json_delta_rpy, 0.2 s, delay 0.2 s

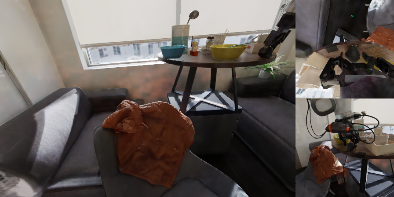R 459 -359 29, 27 -1 -96, 4 100 0, 75. Camera 177 522 148, 78 -41 -47, -49 -87 -6

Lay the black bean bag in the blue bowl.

{"arm": {"grip": 0.42}}
